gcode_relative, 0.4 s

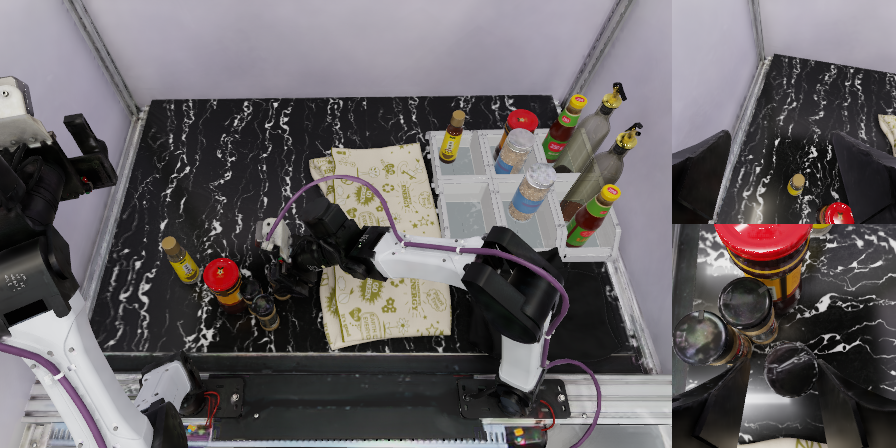R 211 141 97, -1 86 -52, 100 1 -1, 56. L 230 380 462, 96 21 -20, 22 -98 1, 86. Camera -177 6 953, 51 2 -86, 0 -100 -2

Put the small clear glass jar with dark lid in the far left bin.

T1 G91 G1 X0.3 Y0.7 Z-0.8 A-0.1 B0.1 C-0.2 S11.8
